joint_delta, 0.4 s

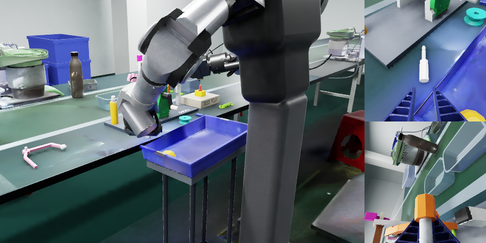R joints -29 -59 53 -107 55 19 90, 496 -115 173, 85 48 -21, 1 -41 -91, 14. L joints 12 66 -28 -98 -21 -24 34, 297 255 31, 58 -65 -50, -74 -67 0, 27. Camera -569 1004 473, 64 -69 -33, -73 -68 1

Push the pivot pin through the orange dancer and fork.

R500500500500500500500486 L452484459514486529483505
